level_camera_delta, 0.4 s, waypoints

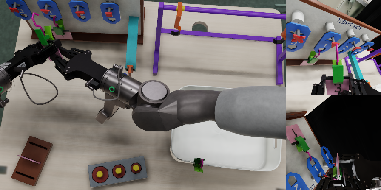R -199 773 329, -85 14 51, -52 -44 -73, 21. L -223 763 350, 52 45 72, 80 -56 -23, 49. Camera 975, 0 96 28, 100 0 0

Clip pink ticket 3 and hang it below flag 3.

R523497486500500500499 L500500500500500500490
